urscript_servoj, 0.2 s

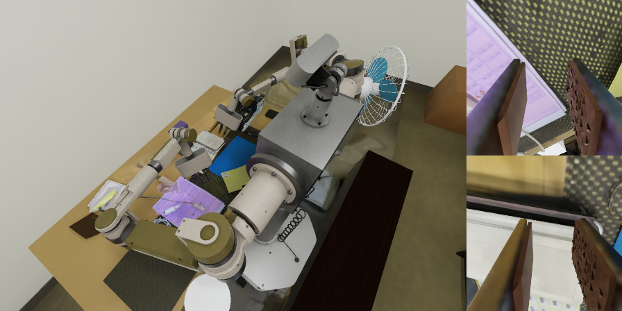R joints -22 56 -104 -119 -67 -26, 481 -164 72, 21 22 -95, -96 -14 -24, 22. L joints 17 69 -96 -93 88 -48, 339 136 84, -33 -5 -94, -41 -89 19, 23. Camera -71 421 951, 37 -46 -81, -78 -62 0
servoj([-0.3816, 0.9824, -1.8125, -2.0713, -1.1703, -0.4617]) # right
rq_move(187) # right
servoj([0.2990, 1.1985, -1.6716, -1.6180, 1.5298, -0.8345]) # left
rq_move(185) # left

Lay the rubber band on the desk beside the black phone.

servoj([-0.3779, 1.0302, -1.8108, -2.0758, -1.2693, -0.1126]) # right
rq_move(191) # right
servoj([0.3515, 1.1614, -1.7862, -1.5625, 1.6567, -0.7956]) # left
rq_move(192) # left
